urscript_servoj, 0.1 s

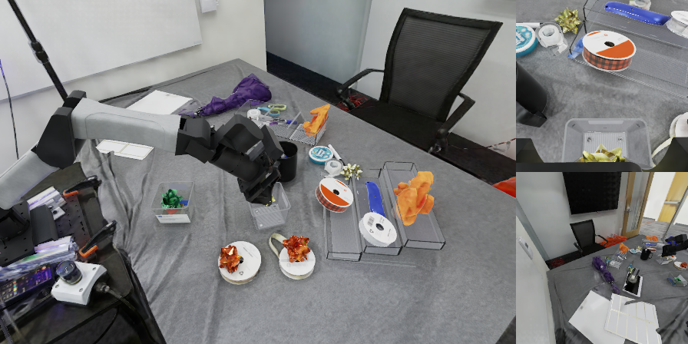R joints -30 149 130 -28 -6 -6, 550 -306 78, 63 -25 -73, -37 -93 0, 46. Camera 269 -727 623, 40 63 -67, 81 -58 -6
servoj([-0.5275, 2.6009, 2.2645, -0.4939, -0.1019, -0.1107])
rq_move(98)

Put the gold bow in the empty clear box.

servoj([-0.5319, 2.6355, 2.2660, -0.4987, -0.1001, -0.1181])
rq_move(108)
